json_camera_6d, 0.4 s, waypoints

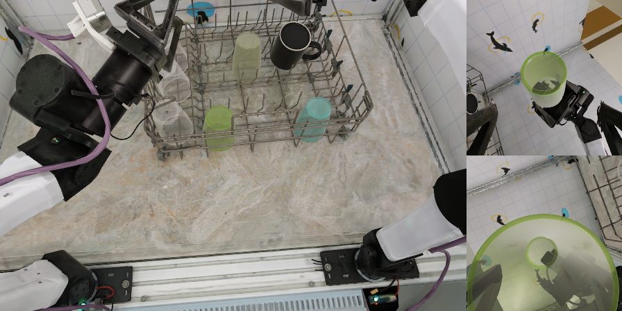R 46 -273 420, -96 -11 25, 9 73 68, 80. L -81 -197 406, 58 -81 6, 15 4 -99, 95. Camera 686, 0 -44 -90
{"right": {"position": [0.046, -0.273, 0.420], "rotation": [0.253, -0.679, 0.689, 0.094, 0.726, 0.681], "gripper": 0.080}, "left": {"position": [-0.081, -0.197, 0.406], "rotation": [-0.803, -0.579, -0.144, 0.150, 0.037, -0.988], "gripper": 0.095}}

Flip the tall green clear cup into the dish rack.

{"right": {"position": [0.046, -0.274, 0.422], "rotation": [0.259, -0.680, 0.686, 0.103, 0.726, 0.680], "gripper": 0.060}, "left": {"position": [-0.080, -0.201, 0.407], "rotation": [-0.800, -0.581, -0.150, 0.157, 0.038, -0.987], "gripper": 0.096}}
